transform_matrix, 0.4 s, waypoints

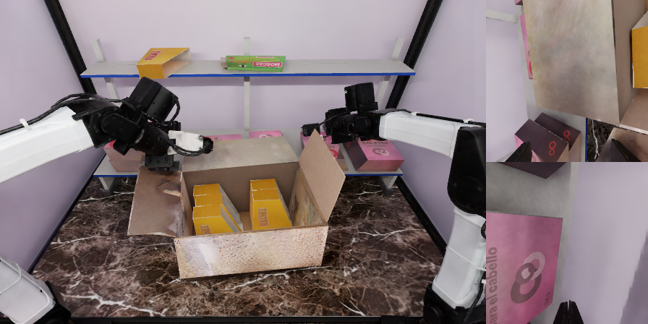R 537 -267 197, 80 20 -57, 55 13 82, 0. L 334 171 256, 64 -17 -75, -76 0 -65, 62. Camera -173 0 653, 76 1 -65, 0 -100 -1
right matrix: -0.236 0.551 0.801 0.537 0.972 0.132 0.196 -0.267 0.002 0.824 -0.566 0.197; gripper: 0.000
left matrix: -0.114 -0.762 0.637 0.334 -0.985 0.003 -0.172 0.171 0.130 -0.647 -0.751 0.256; gripper: 0.062

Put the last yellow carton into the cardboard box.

left matrix: -0.279 -0.402 0.872 0.408 -0.955 0.018 -0.297 0.215 0.103 -0.916 -0.388 0.338; gripper: 0.071
